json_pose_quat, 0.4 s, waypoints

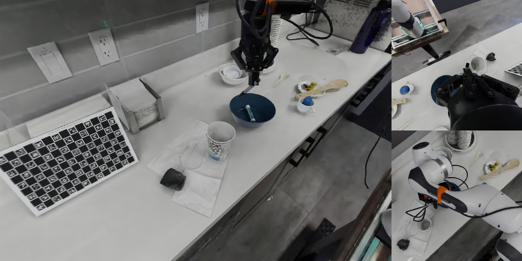R 533 176 256, -42 26 -87, 44 90 5, 9. Camera 268 600 567, 52 -42 -74, -63 -78 0
{"arm": {"position": [0.533, 0.176, 0.256], "rotation": [0.239, -0.212, -0.944, -0.083], "gripper": 0.009}}

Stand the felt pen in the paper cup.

{"arm": {"position": [0.528, 0.288, 0.258], "rotation": [0.430, -0.228, -0.866, -0.114], "gripper": 0.000}}
